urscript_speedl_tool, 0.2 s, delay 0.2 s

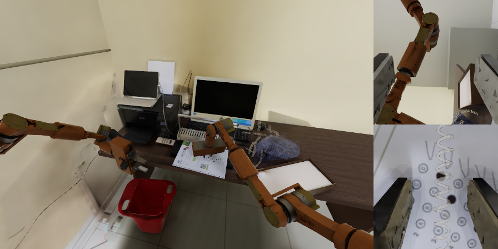R 118 643 634, 6 91 41, 99 -11 10, 27. L -169 501 437, 86 -4 -51, 3 100 -3, 39. Base. Camera 684, 0 57 82, 100 -1 0

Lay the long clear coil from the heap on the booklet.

speedl(in_tool([0.014, 0.012, -0.163, 0.02, 0.15, 0.02]), a=5) # right
rq_move(153) # right
speedl(in_tool([0.000, 0.000, 0.000, 0.00, 0.00, 0.00]), a=5) # left
rq_move(135) # left
set_base([0.000, 0.000, 0.00])
